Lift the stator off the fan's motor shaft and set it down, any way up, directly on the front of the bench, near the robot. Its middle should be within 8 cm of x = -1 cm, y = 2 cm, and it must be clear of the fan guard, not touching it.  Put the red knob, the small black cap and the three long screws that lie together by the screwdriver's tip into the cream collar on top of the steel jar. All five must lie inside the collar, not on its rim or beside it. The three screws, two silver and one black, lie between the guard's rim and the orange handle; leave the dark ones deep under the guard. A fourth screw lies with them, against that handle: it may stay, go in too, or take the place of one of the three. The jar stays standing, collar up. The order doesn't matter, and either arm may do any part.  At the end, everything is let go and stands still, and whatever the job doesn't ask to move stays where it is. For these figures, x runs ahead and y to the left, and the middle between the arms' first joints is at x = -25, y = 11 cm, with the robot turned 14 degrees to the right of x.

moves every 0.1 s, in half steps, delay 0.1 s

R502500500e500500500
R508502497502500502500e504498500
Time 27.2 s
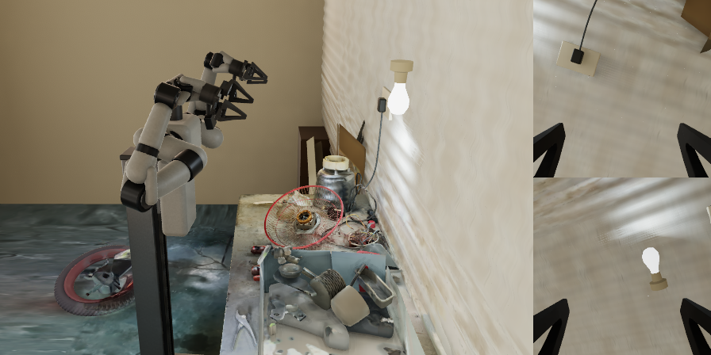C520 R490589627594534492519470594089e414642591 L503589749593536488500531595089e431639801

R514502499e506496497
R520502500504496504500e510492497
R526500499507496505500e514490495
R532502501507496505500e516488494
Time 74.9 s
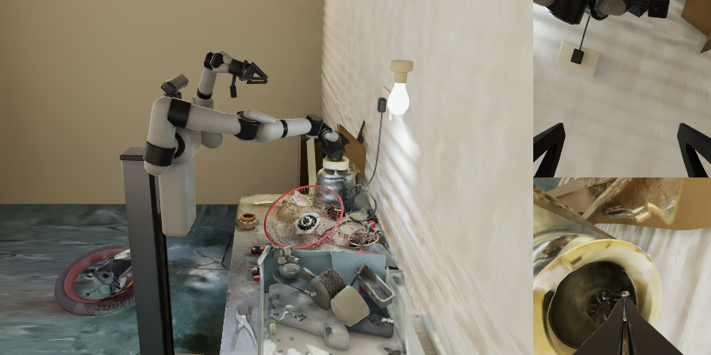C520 R573668748530582549582451531003e484614674 L503589749593536488500531595089e431639801

R502490500500502500512
R502474500
R497458494
R493446487
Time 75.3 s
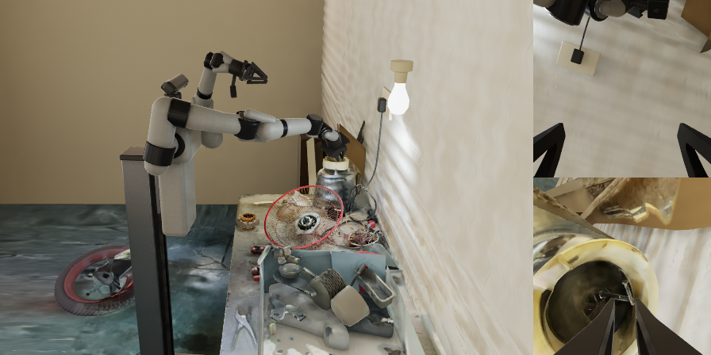C520 R574667748531582549582451531016e484614674 L503589749593536488500531595089e431639801

R489464455500510504500
R486484427501520508500
R493492414501524506500
R497496414501524506500
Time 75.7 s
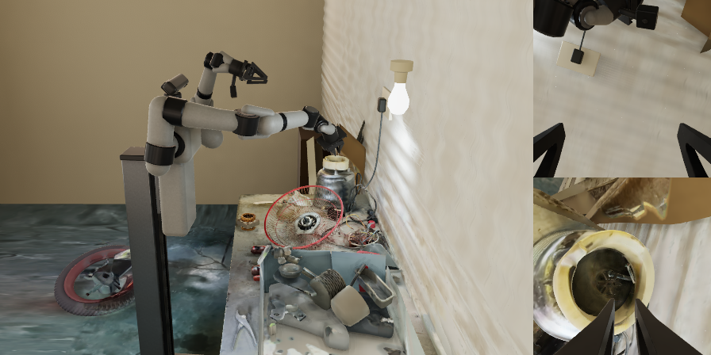C520 R570660742531582548585453524016e484608662 L503589749593536488500531595089e431639801

R494500418503524508500
R488504421503524508500
R488506421503526508500
R490506419503526508500
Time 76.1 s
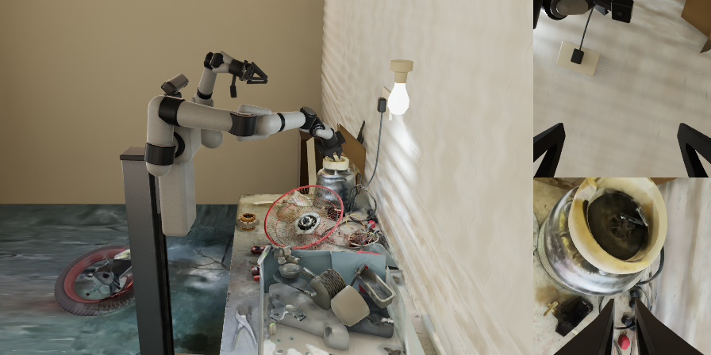C520 R568661726535582545590457509016e482606649 L503589749593536488500531595089e431639801

R488506421501526508500e486500443
R488508421501526510500e486502445
R486508423505524510500
R486512421505526510500
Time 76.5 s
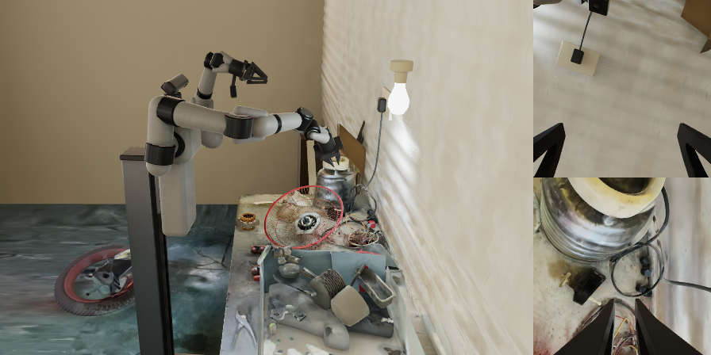C520 R565662712538584539592462493016e480605639 L503589749593536488500531595089e431639801

R486510421503526510500
R484510423503524510500
R484510423503524510500
R484512421503526510500
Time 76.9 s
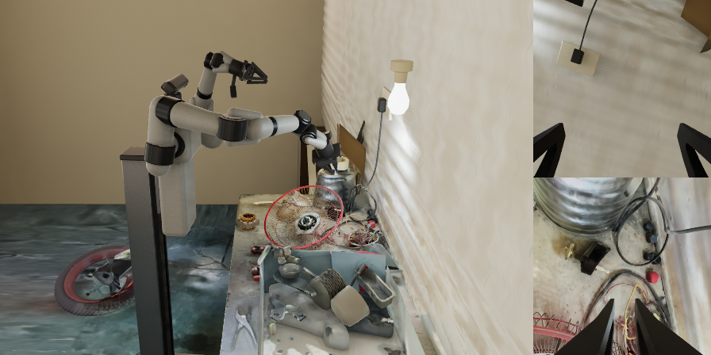C520 R563663697539585535592467477016e476604630 L503589749593536488500531595089e431639801

R484510423503526510500
R484508425503524510500
R484506425503524510500
R482508423503526510500
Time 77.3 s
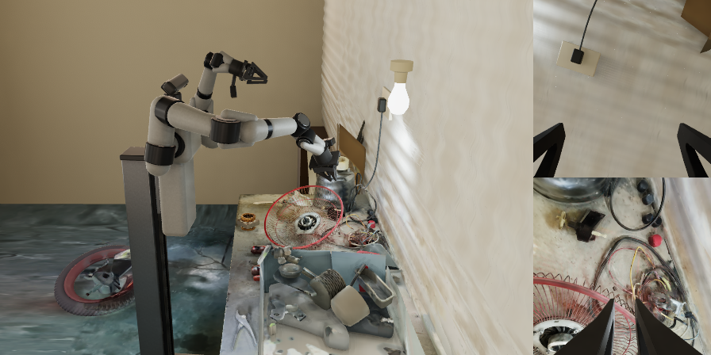C520 R560665684540587530589472463016e472604623 L503589749593536488500531595089e431639801

R482510425505526510500
R482510425505524510500
R482510423503524510500
R482508425503526510500
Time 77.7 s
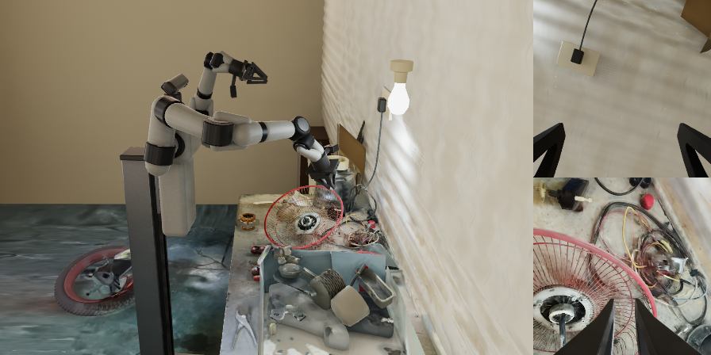C520 R557667669539588526583478448016e467604617 L503589749593536488500531595089e431639801

R482508427503526510500e479510470
R482510427503524510500e479512470
R480516428505524510500
R478520428505526510500
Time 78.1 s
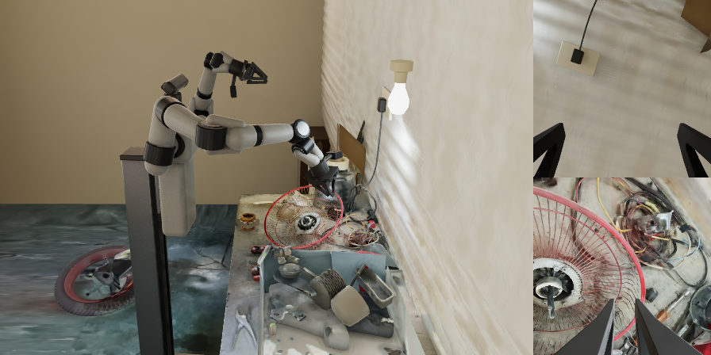C520 R555668655539590521574483435016e463605611 L503589749593536488500531595089e431639801

R480518428503528510500
R483522429503528512500
R485528429505528512500
R485538435505530512500
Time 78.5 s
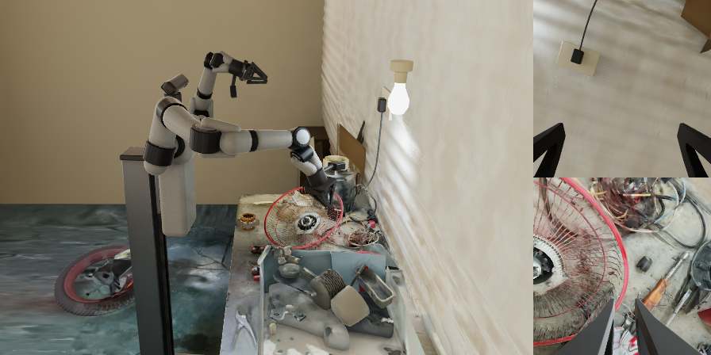C520 R552672641537592516562489422016e459606607 L503589749593536488500531595089e431639801

R486546439503532512500
R489558455505530514500
R493566469505528514500
R497568488505524512500
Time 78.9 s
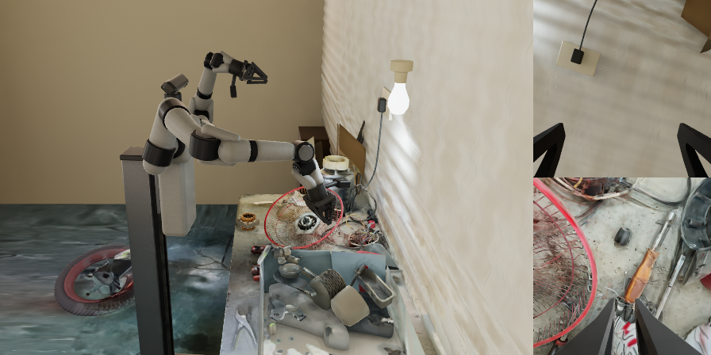C520 R550681628533594511544495410016e459610606 L503589749593536488500531595089e431639801

R498562502505520510500
R501550506505516506500
R500538504504512504500
R502530504504510504500
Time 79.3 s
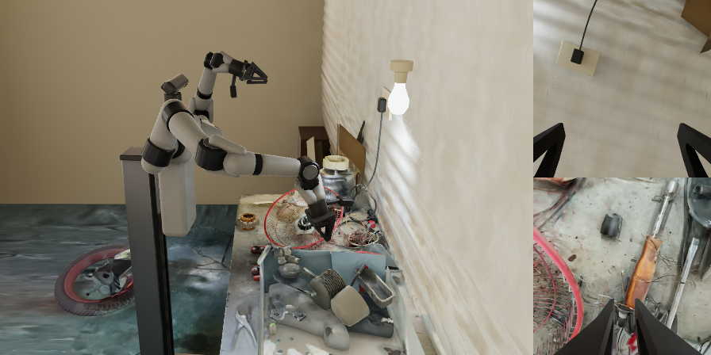C520 R550694625529596507529499404016e464618607 L503589749593536488500531595089e431639801

R502518504502506502500
R503514506502504502500
R503512506504506502500
R500514504504506502500
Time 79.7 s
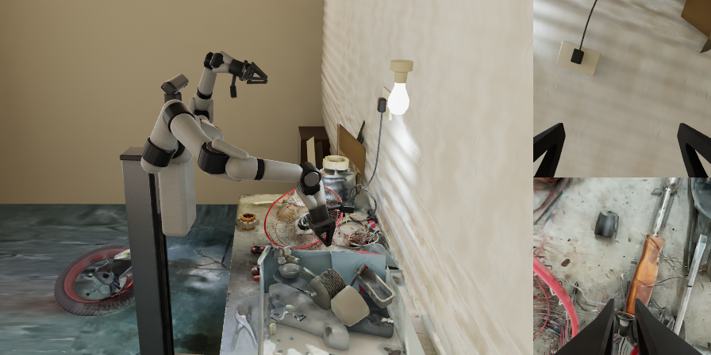C520 R550698625528596506525499403016e465620608 L503589749593536488500531595089e431639801

R500514504e507494509
R502512504502504502500e507490511
R501508506502504502500
R507500509504504500500
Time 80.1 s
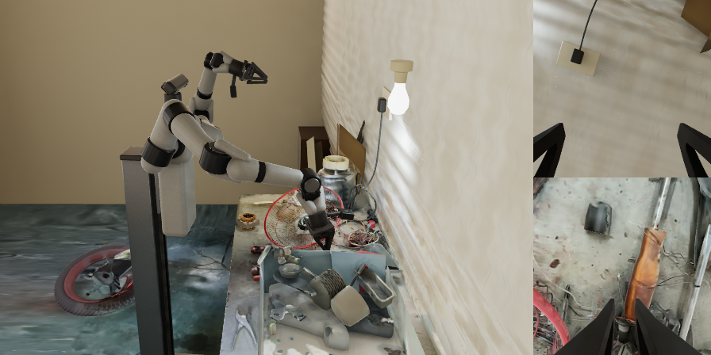C520 R549703624526596505521500402016e466621609 L503589749593536488500531595089e431639801

R503500506
hold
R502496504
R502496504
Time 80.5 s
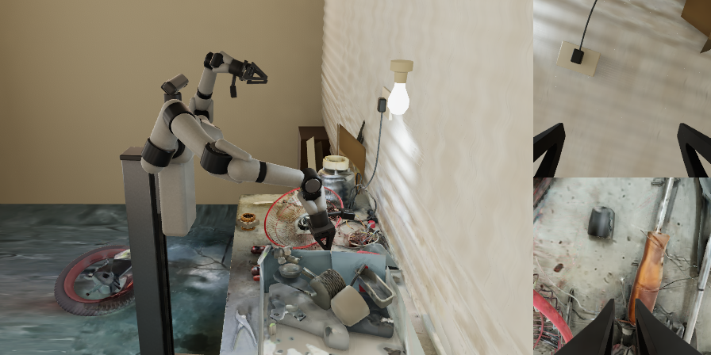C520 R550703625526596506520501402016e467621610 L503589749593536488500531595089e431639801

R502496504
hold
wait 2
R506516501
R511532505
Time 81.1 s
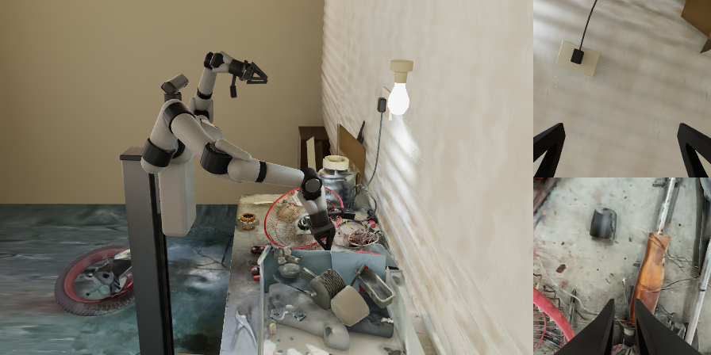C520 R551702625526596507519502402016e467622610 L503589749593536488500531595089e431639801

R511544507
R507550509
R505536508
R503524506
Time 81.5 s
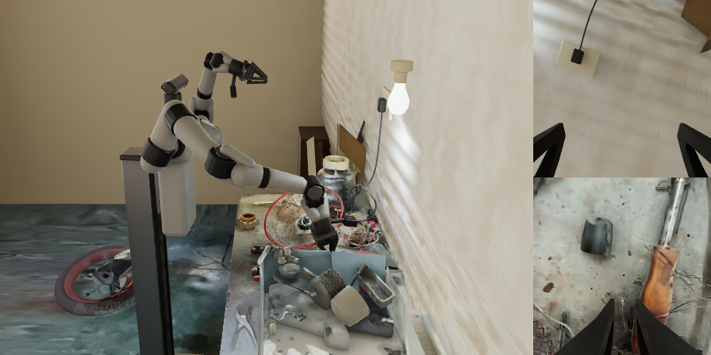C520 R553710626527596506519501402016e470625613 L503589749593536488500531595089e431639801

R502514502e507496509
R500508502e505492510
R498506502
R498504504
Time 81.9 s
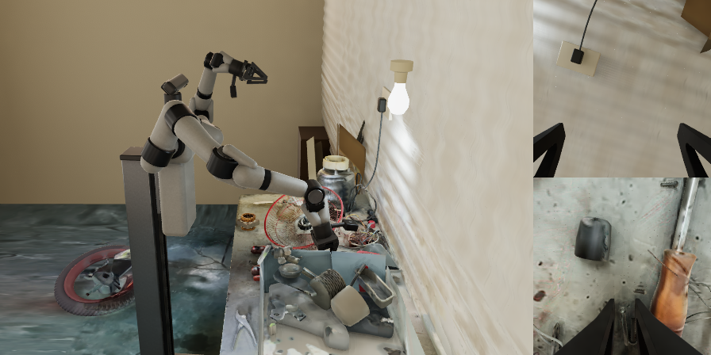C520 R554712626527596506519501402016e471626614 L503589749593536488500531595089e431639801

R496508502
R496510502
R496508500500498502484
R496504502502498502484
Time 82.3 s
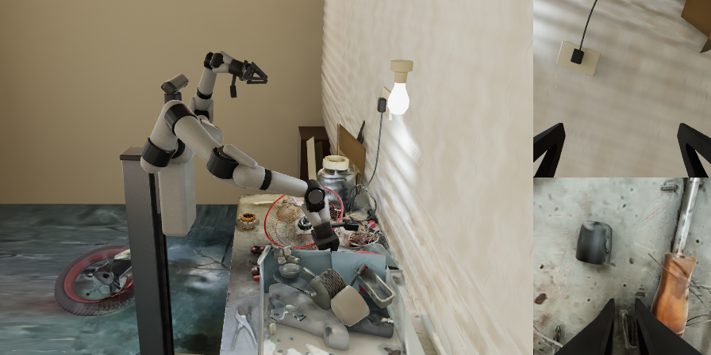C520 R554713626527596506519501402010e471626615 L503589749593536488500531595089e431639801

R496504502
R496504502
R496504500
R494494499
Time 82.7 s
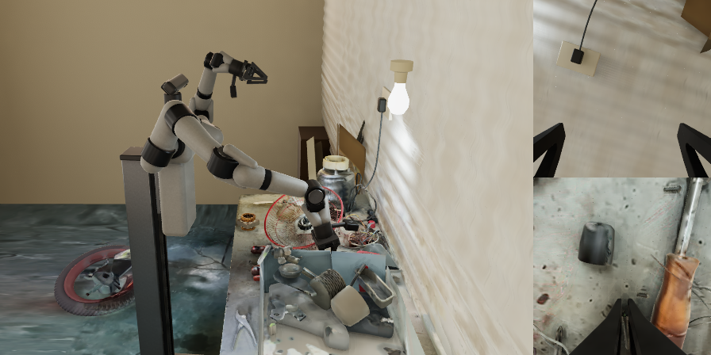C520 R554713626527596507519502402005e471626614 L503589749593536488500531595089e431639801

R492482499
R488458497
R483436494
R489436489
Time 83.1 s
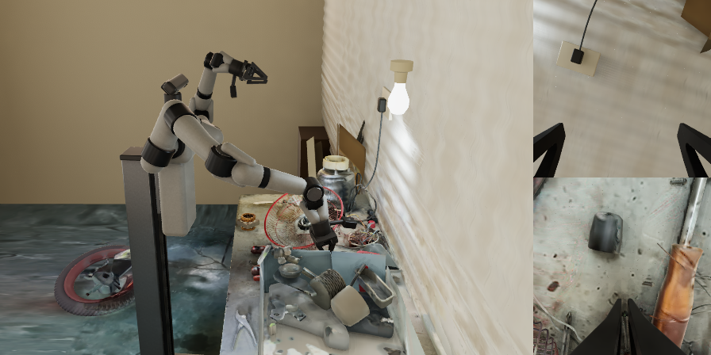C520 R552709627526596509520504402005e470623613 L503589749593536488500531595089e431639801

R491454487e487458495
R491480491e494472503
R502488496
R506490501
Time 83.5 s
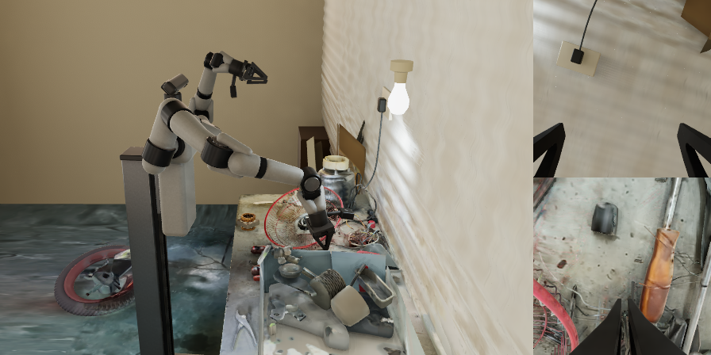C520 R549702625525597507520501402005e467617612 L503589749593536488500531595089e431639801

R504494502
R502494502
R502494502
R502496502
hold
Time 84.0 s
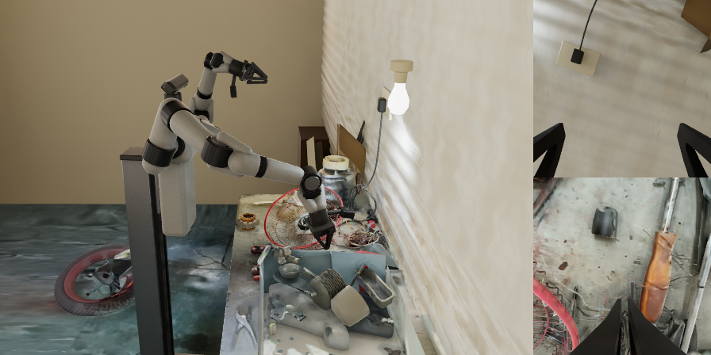C520 R550701625526596507520502402005e467617612 L503589749593536488500531595089e431639801

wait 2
R500480502498496498496
R498462502498490496496
R494426505497478492496
R488406499493468491496
